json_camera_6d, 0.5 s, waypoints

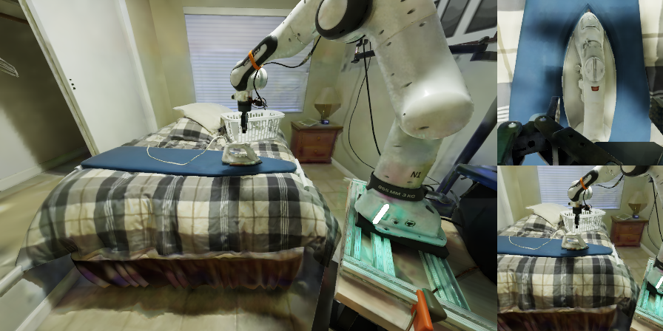R -22 -200 928, 0 89 46, -7 45 -89, 88. Camera 571, 0 -89 -46
{"arm": {"position": [-0.022, -0.200, 0.928], "rotation": [0.997, 0.032, -0.065, -0.072, 0.454, -0.888], "gripper": 0.088}}

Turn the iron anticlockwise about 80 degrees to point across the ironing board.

{"arm": {"position": [-0.054, -0.163, 0.947], "rotation": [1.000, 0.014, -0.015, -0.020, 0.456, -0.890], "gripper": 0.088}}
